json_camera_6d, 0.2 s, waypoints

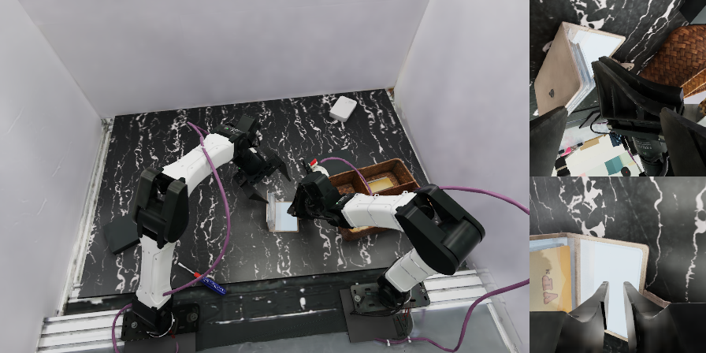R 89 102 961, -41 -6 91, 90 18 41, 15. L 30 32 913, 52 47 72, 71 -70 -5, 88. Camera 891, -2 -54 -84
{"right": {"position": [0.089, 0.102, 0.961], "rotation": [0.185, -0.983, 0.021, 0.895, 0.177, 0.409], "gripper": 0.015}, "left": {"position": [0.030, 0.032, 0.913], "rotation": [-0.477, -0.536, 0.697, 0.711, -0.702, -0.053], "gripper": 0.088}}

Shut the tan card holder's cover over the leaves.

{"right": {"position": [0.095, 0.115, 0.969], "rotation": [0.168, -0.984, 0.054, 0.913, 0.176, 0.368], "gripper": 0.016}, "left": {"position": [0.020, 0.032, 0.913], "rotation": [-0.481, -0.536, 0.694, 0.718, -0.695, -0.039], "gripper": 0.088}}
